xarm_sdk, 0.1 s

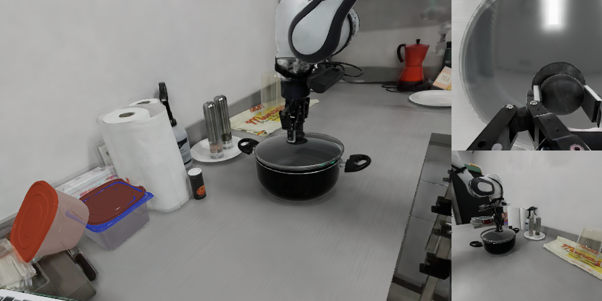R 558 -20 159, -1 0 -100, 2 100 0, 47. Camera 260 604 478, 60 -66 -45, -77 -62 -13
arm.set_servo_cartesian([558.4, -20.1, 158.7, 180.0, -0.4, 178.9])
arm.set_gripper_position(452)

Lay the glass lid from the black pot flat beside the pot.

arm.set_servo_cartesian([560.4, -14.2, 200.8, 180.3, -0.2, 178.8])
arm.set_gripper_position(63)
